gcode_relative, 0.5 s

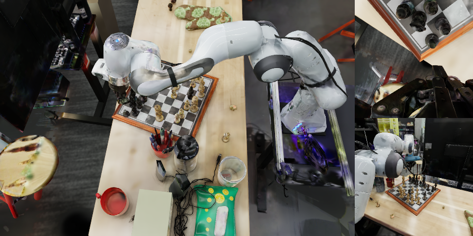R 792 111 149, 16 2 -99, -55 83 -7, 2. Camera 512 661 1101, 4 -45 -89, -100 -7 -1

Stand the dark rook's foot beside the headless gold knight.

G91 G1 X-1.8 Y-2.8 Z-51.9 A-0.7 B4.5 C5.7 S31.4
